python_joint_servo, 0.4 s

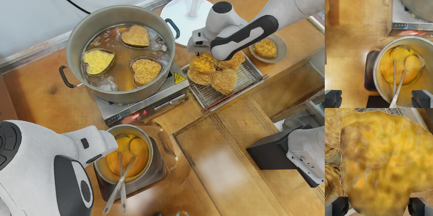R joints -2 43 11 -111 -17 152 -85, 595 -272 129, -1 -1 -100, 49 87 -1, 69. L joints 0 -38 0 -159 1 121 44, 329 370 429, -1 2 -100, 0 -100 -2, 78. Camera 212 206 928, 28 -16 -95, -50 -87 0
right.servo_j([-0.040, 0.751, 0.185, -1.942, -0.289, 2.657, -1.487])
right.gripper.move(0.069)
left.servo_j([-0.007, -0.656, -0.004, -2.771, 0.017, 2.105, 0.770])
left.gripper.move(0.078)

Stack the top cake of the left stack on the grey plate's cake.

right.servo_j([-0.173, 0.706, 0.195, -2.025, -0.298, 2.702, -1.614])
right.gripper.move(0.070)
